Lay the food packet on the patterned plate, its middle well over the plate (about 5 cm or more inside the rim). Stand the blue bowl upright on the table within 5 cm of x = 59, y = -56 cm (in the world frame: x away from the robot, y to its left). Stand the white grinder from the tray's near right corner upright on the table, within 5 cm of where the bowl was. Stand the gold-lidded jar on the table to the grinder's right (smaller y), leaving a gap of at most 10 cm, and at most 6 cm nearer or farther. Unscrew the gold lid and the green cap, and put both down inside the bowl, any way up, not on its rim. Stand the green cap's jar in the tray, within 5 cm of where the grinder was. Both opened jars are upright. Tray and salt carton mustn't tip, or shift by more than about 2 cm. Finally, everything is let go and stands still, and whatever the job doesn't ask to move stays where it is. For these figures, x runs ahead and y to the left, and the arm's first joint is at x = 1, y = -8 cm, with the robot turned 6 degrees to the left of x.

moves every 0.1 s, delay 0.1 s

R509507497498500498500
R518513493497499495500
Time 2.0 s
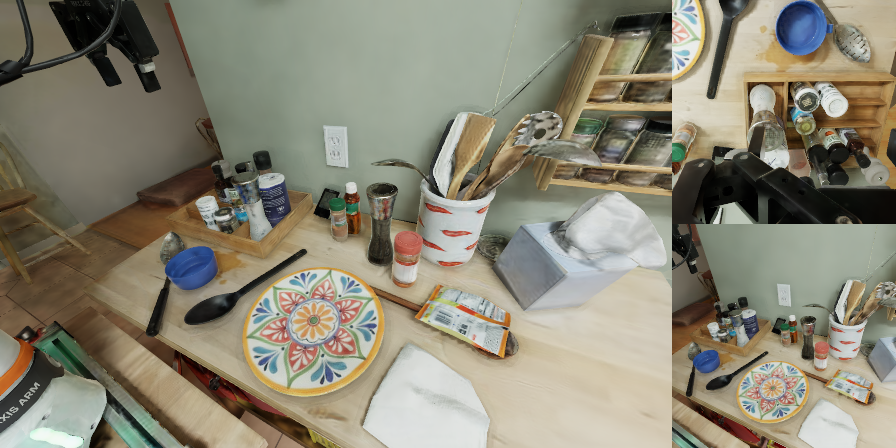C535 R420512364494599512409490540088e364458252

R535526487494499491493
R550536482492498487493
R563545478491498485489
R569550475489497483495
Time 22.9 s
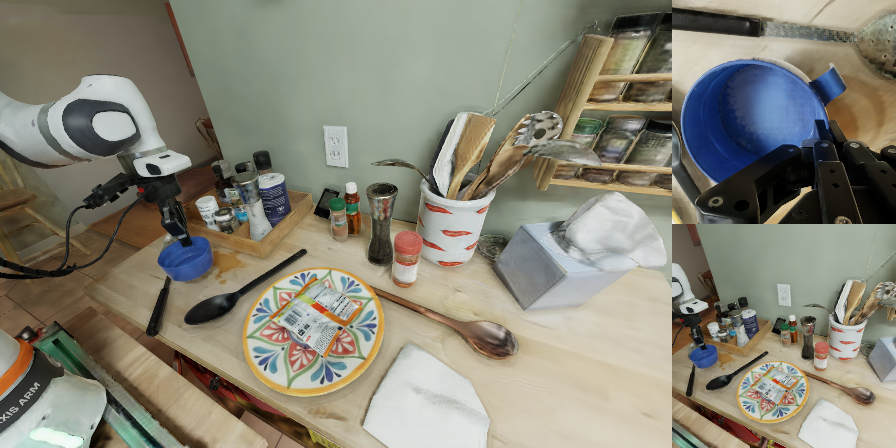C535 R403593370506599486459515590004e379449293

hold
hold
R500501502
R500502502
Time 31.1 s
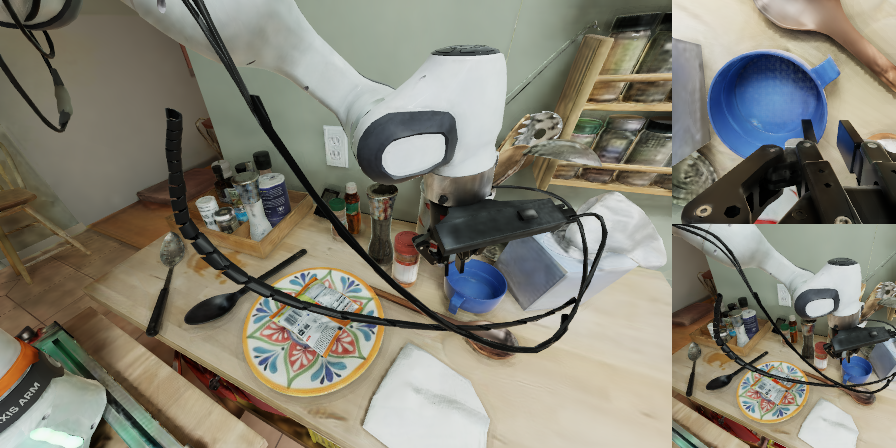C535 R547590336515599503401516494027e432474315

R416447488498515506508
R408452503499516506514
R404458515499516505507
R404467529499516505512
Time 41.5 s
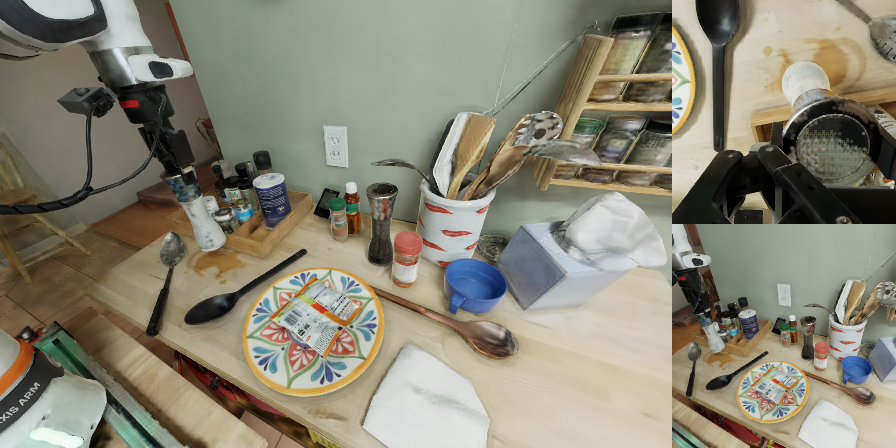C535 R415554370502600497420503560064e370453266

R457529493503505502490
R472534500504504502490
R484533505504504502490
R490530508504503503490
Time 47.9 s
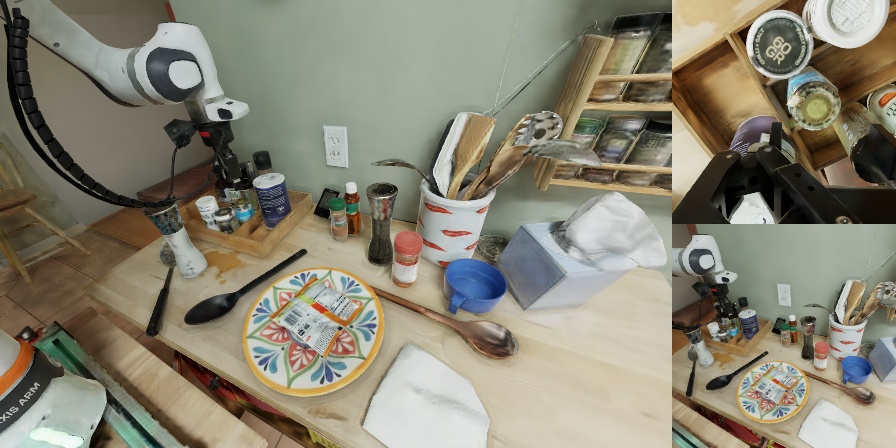C535 R425577410500600500443500582066e390453311

R499498498
R499498498
R499498497
R499499497
R499499497
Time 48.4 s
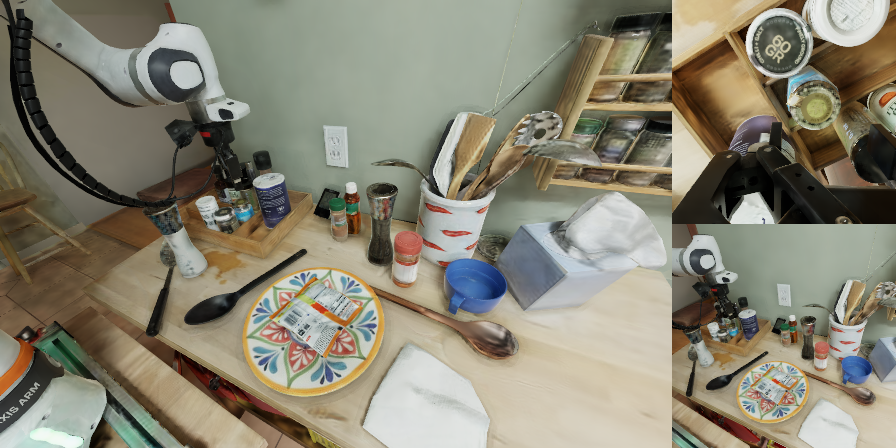C535 R425577410500600500443500582066e390454311

R499498498
R500498499
R500498499
R500498499
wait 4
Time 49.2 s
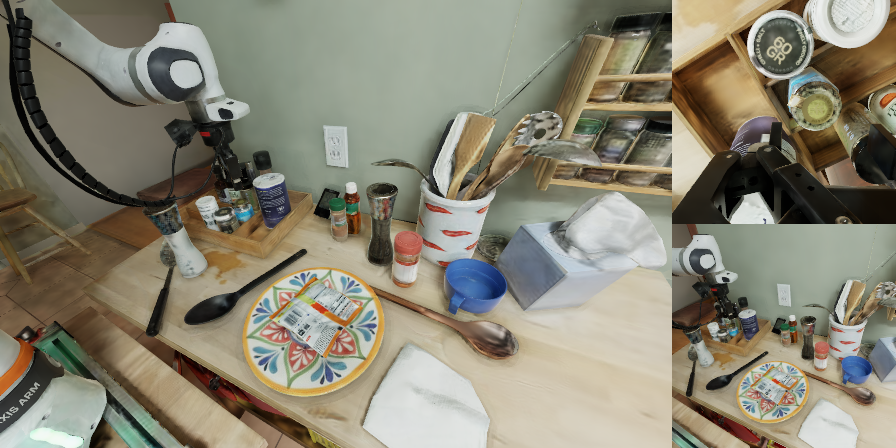C535 R425577410500600500443500582066e390453311

hold
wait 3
R499512500
R499522500
R499534501
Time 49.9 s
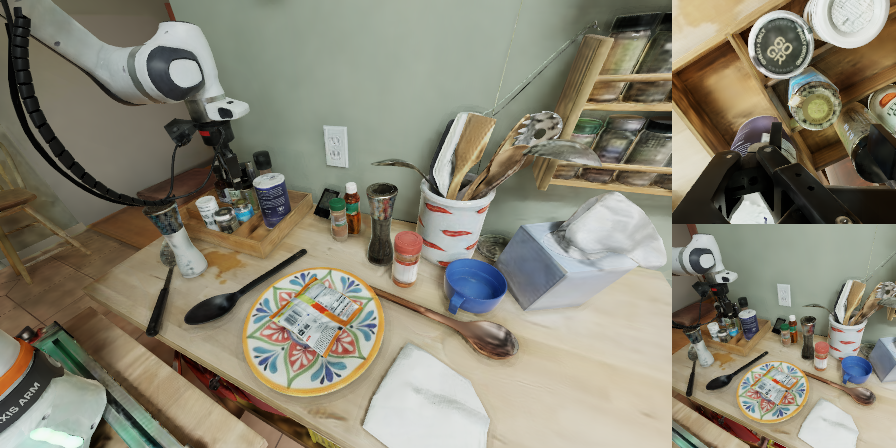C535 R425577409500600499443500582066e390454311

R499543505
R500544508
R500541509
R500529510
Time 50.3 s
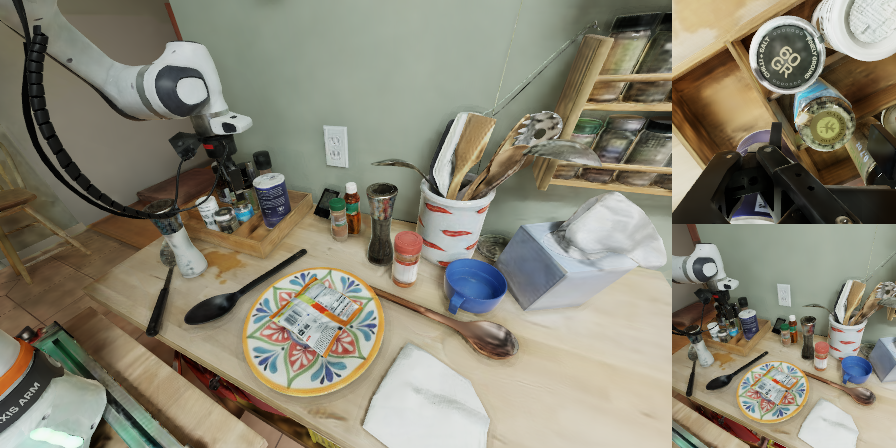C535 R424586408499600498442501582066e392455315

R500518509
R500510509
R500506509
R500506507
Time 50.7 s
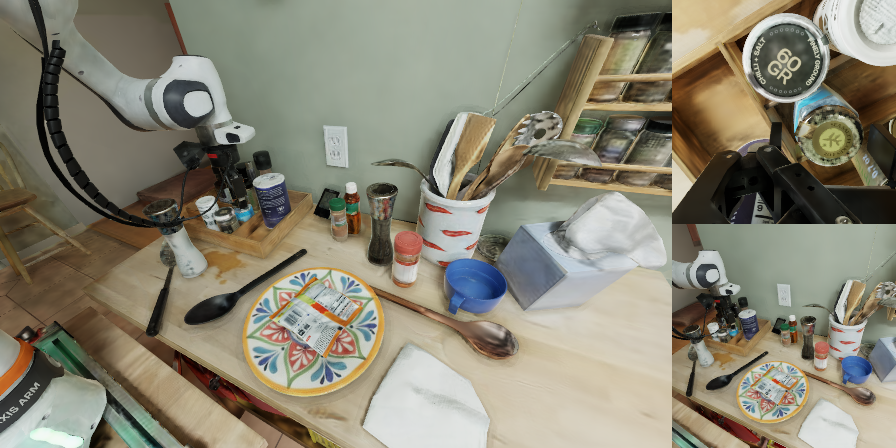C535 R424590408499600497442502582066e394456318

R499506506
R499506504502500499460
R498506503501500499460
R498506503501500499460
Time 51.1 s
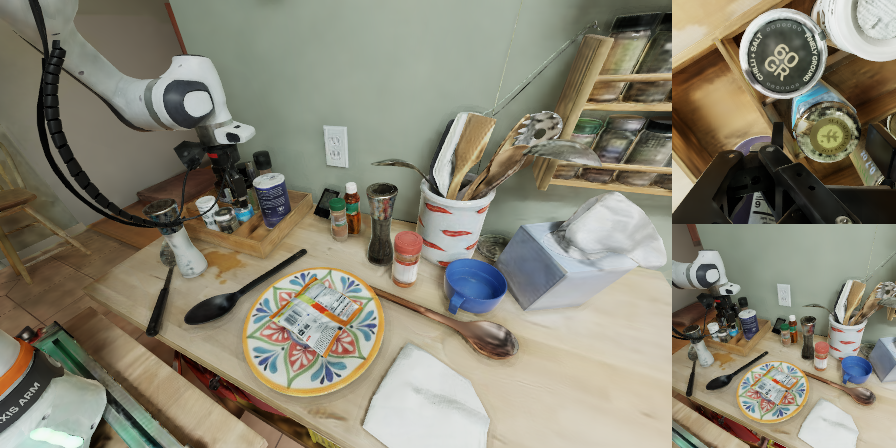C535 R425590409500600498442501582059e394456318

R498506503501501500460
R498507503501501500460
R498507503501500500460
R498507503501500500460
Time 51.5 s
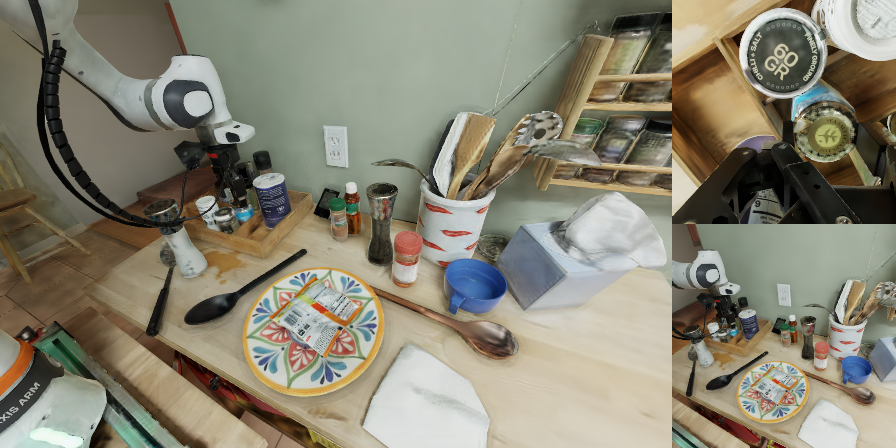C535 R425590409500600498442501582051e394456318

R498507502
R498507502
R498507501
R498507501
R498494501
R498482501
R498466501
R499449501
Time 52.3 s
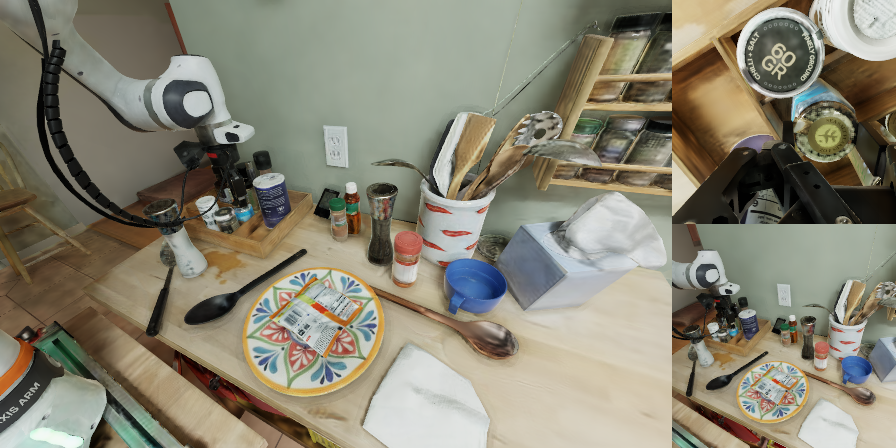C535 R424590410500600499442501582051e393456317

R499441500
R499439500
R498453500
R497468500
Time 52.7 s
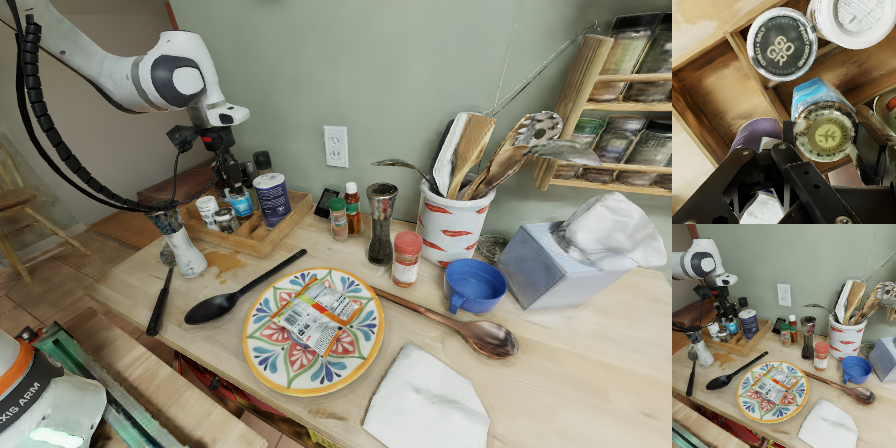C535 R425578410502600500442502582051e391454312

R495482498
R494489498499500503490
R494490498499500503490
R494490498499500503490
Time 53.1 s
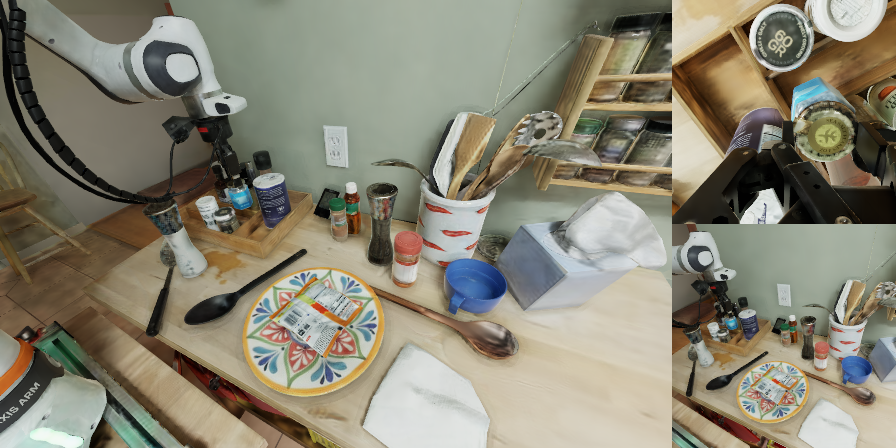C535 R425575410503600500442501582051e389453310

R496490499
R498491500
R500493500
R500497499
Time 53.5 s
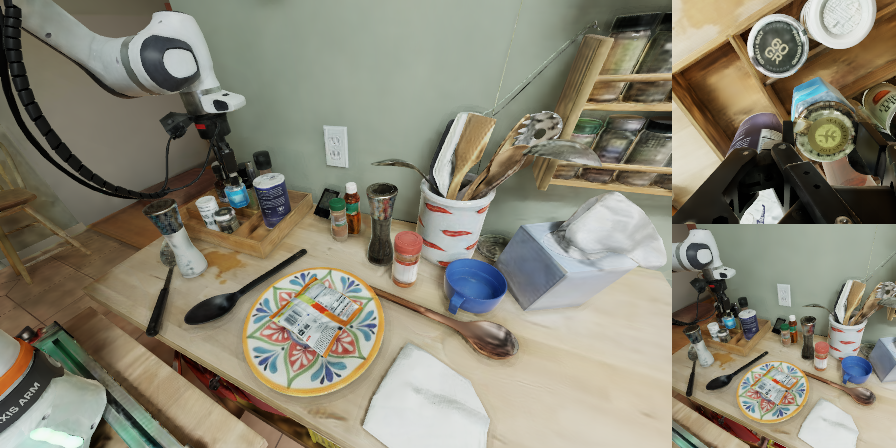C535 R424572410500600499443501582051e389453309

hold
R501502499
R501502499
R501502499
